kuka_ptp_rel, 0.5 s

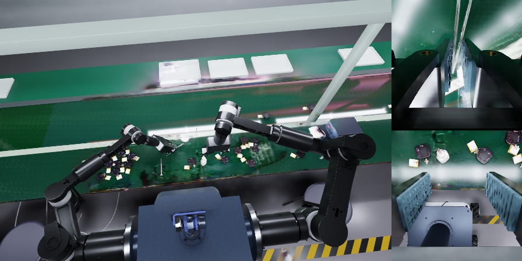R joints 23 65 -92 98 93 67, 387 -131 255, 24 1 -97, 1 -100 0, 56. L joints 11 65 -71 95 -53 7, 553 69 50, 31 -39 -87, 79 62 0, 9. Camera -119 -17 1246, 54 -3 -84, -10 -99 -3

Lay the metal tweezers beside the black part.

R: GRIP(59.4)
L: PTP_REL {A1 0.43, A2 -1.52, A3 -10.71, A4 15.28, A5 -2.16, A6 -27.34}
L: GRIP(0.0)
